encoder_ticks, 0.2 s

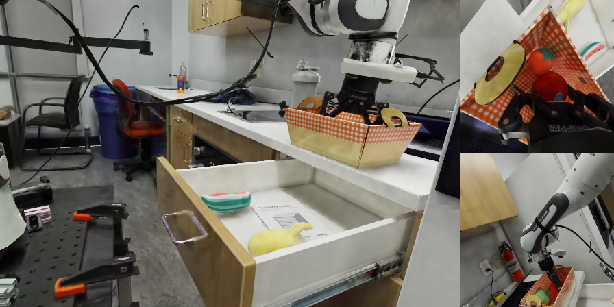R joints 7 44 -10 -73 12 111 -57, 720 20 45, -9 7 -99, -79 61 12, 77. Camera 214 -472 177, 38 88 -28, 92 -38 6
2129,2550,1935,1219,2180,3312,1397,77

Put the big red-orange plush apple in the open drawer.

2129,2505,1927,1253,2173,3236,1403,37
